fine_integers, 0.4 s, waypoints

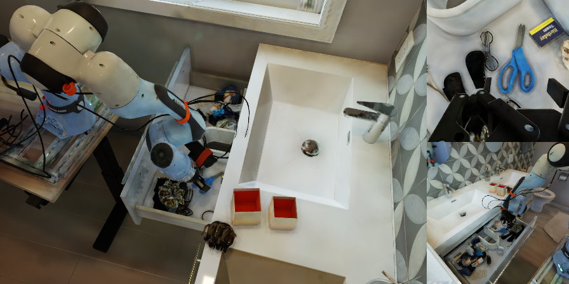R 509 2 -202, 15 38 -91, 90 -43 -3, 80. Camera 790 -544 930, -22 52 -82, 92 39 0
50921,172,-20206,-24208,-15108,-4915,8037

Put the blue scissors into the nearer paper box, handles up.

51722,939,-25636,-24946,-14298,-5254,8072
